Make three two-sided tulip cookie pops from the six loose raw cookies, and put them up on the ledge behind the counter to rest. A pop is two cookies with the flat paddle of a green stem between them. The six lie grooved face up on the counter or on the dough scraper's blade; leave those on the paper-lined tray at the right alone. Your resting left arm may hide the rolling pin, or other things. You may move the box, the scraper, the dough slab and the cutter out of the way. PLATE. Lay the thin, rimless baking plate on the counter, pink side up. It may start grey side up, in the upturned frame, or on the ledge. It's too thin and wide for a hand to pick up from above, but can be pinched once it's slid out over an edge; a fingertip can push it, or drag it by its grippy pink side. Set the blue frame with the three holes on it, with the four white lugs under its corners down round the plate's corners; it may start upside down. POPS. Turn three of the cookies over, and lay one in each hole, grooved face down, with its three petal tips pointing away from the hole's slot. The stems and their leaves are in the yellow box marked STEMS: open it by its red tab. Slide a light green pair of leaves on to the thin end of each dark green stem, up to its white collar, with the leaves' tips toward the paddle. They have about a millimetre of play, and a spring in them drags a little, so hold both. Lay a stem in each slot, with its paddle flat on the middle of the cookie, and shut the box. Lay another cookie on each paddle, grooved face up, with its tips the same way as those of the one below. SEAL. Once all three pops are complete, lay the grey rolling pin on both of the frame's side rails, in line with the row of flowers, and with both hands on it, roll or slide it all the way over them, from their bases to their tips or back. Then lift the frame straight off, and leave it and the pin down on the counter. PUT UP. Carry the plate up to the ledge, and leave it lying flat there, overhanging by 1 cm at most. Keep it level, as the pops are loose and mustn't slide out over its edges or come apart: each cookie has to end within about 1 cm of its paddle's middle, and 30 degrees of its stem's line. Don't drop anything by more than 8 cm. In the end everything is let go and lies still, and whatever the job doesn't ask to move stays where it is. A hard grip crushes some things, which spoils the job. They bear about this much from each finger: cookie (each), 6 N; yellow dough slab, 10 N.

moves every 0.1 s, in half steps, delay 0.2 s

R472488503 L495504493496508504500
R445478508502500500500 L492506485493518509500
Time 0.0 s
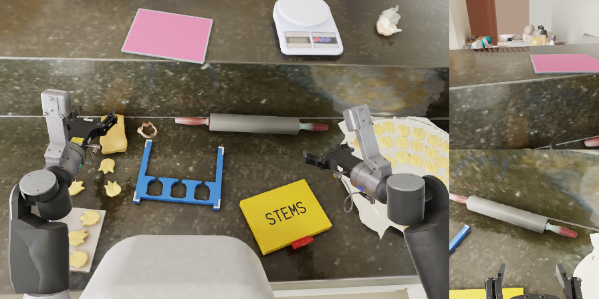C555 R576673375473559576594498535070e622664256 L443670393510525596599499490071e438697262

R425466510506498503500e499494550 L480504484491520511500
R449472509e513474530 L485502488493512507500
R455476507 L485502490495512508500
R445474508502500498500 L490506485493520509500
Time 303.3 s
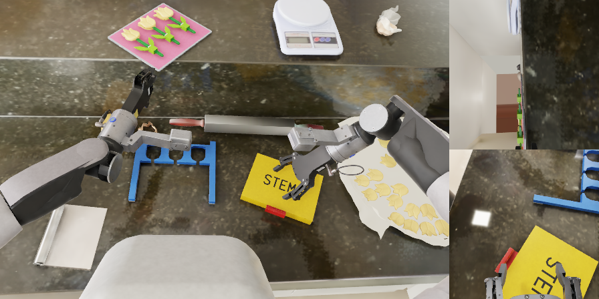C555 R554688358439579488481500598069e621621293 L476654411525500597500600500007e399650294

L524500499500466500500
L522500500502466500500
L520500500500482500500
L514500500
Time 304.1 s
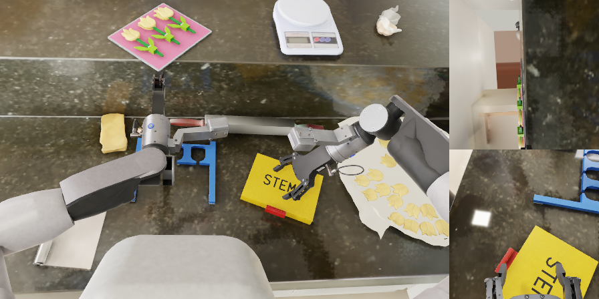C555 R554688358439579488481500598069e621621293 L480654411494500600500600500000e414655305

hold
hold
hold
hold
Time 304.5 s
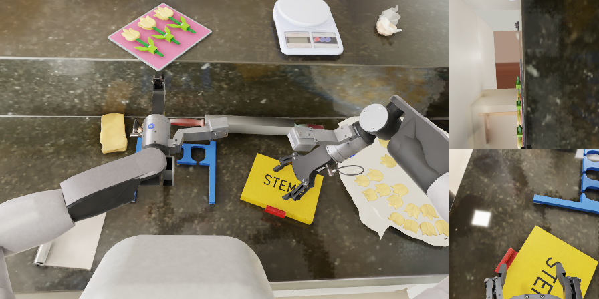C555 R554688358439579488481500598069e621621293 L480654411494500600500600500000e414655305

hold
L497500506
L497500510
L497500514
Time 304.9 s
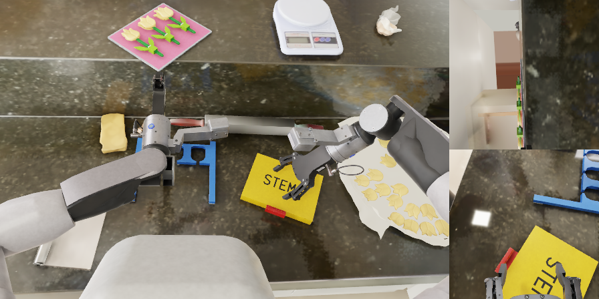C555 R554688358439579488481500598069e621621293 L480654411494500600500600500000e414655305

L499500514
L499498512
L499496512
L499496514e508514497
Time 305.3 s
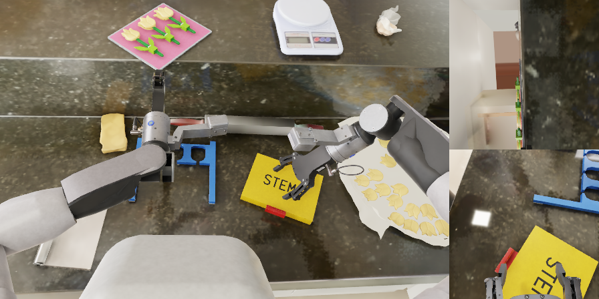C555 R554688358439579488481500598069e621621293 L480655414494500600500600500000e415656305

L497498514e508516497
L497504512
L497502514
L499500512
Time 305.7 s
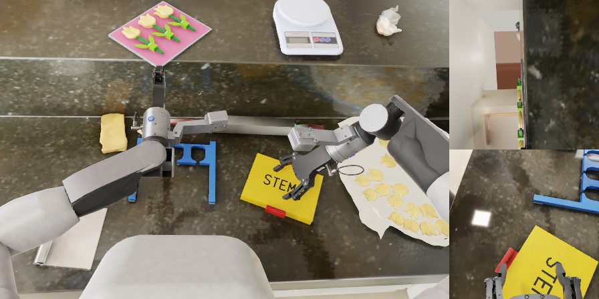C555 R554688358439579488481500598069e621621293 L479654416495500600500600500000e416657305

L497500512
L499498514
L499498512e510512499
L499498512e510514497
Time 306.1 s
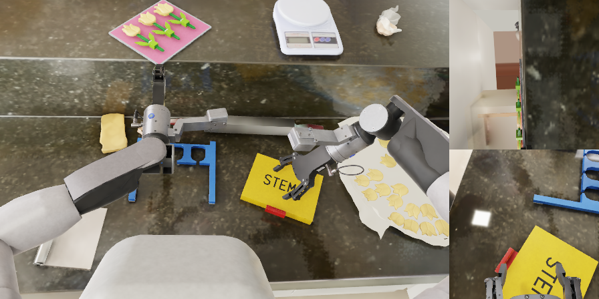C555 R554688358439579488481500598069e621621293 L479655419495500600500600500000e418657306

L499502514
L497502512
L497500508
L497498506
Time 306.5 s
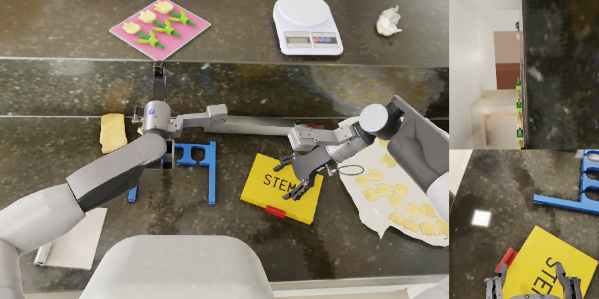C555 R554688358439579488481500598069e621621293 L479655421495500600500600500000e419659306

L499498506
L499498506e506512497
L499498506e506514497
L498502504
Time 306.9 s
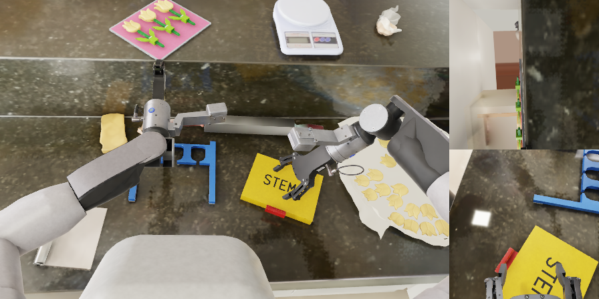C555 R554688358439579488481500598069e621621293 L479654422495500600500600500000e420659306

hold
hold
hold
hold
